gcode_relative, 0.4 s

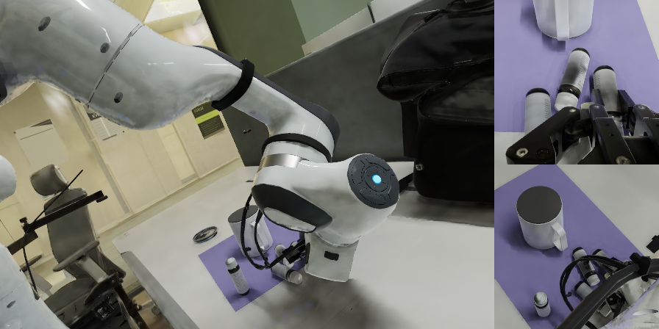R 510 -184 19, 15 80 -58, 98 -19 0, 22. Camera 174 -697 364, 48 85 -20, 76 -52 -38

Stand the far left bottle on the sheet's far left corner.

G91 G1 X1.0 Y0.4 Z12.0 A-0.4 B0.0 C0.0 S0.5
